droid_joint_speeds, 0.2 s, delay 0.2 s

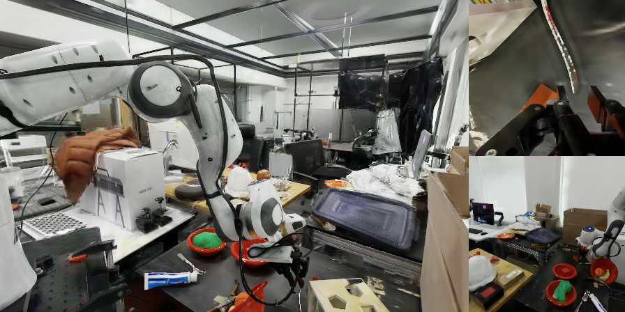R joints -9 69 -8 -87 -43 171 10, 681 -170 49, 24 -29 -93, -29 89 -35, 28. Camera 168 -564 577, 56 80 -20, 82 -57 0

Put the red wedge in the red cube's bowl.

[-0.29, 0.20, 0.13, 0.14, 0.29, 0.59, 0.25, 0.26]
